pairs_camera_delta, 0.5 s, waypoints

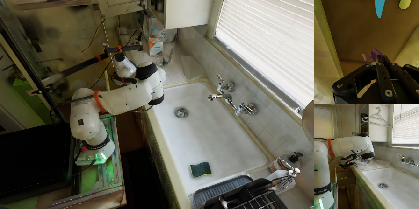R -304 -244 1398, -17 20 97, -93 30 -23, 4. Camera 1008, 0 -67 -74

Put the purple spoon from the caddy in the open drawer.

position x=-22 y=+12 z=+1 rotation rx=+0.9 ry=-1.3 rz=-0.7 grip=-4
